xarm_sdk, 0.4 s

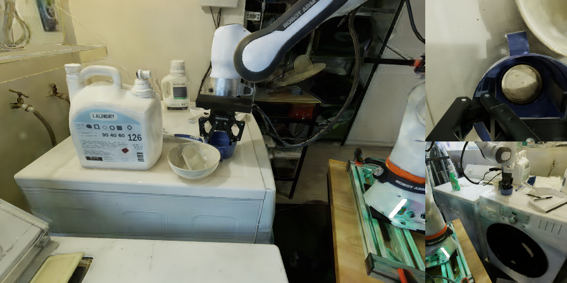R 531 168 147, -4 15 -99, 97 23 0, 63. Camera 323 689 479, 36 -80 -48, -90 -42 3
arm.set_servo_cartesian([530.7, 167.5, 146.6, 180.0, -8.8, 103.3])
arm.set_gripper_position(605)

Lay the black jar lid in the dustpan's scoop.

arm.set_servo_cartesian([527.4, 164.4, 146.7, 180.0, -8.4, 103.8])
arm.set_gripper_position(610)
